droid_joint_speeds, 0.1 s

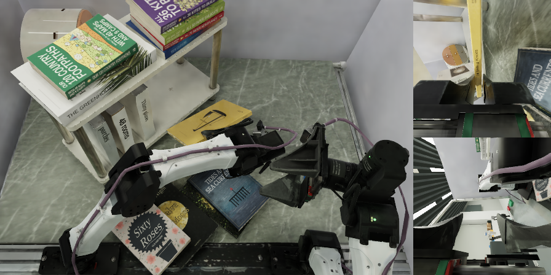R joints -6 29 48 -22 -83 93, 78 -139 390, 23 97 0, -10 2 -100, 86. L joints -66 130 115 -66 -59 3, 308 -32 156, 81 26 -52, -45 -30 -84, 13. Camera -180 6 957, 52 -4 -86, -1 -100 4

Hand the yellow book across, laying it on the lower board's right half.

[0.00, 0.00, 0.00, 0.00, 0.00, 0.00, 0.00, 0.00, 0.01, 0.02, -0.02, 0.01, 0.00, 1.00]
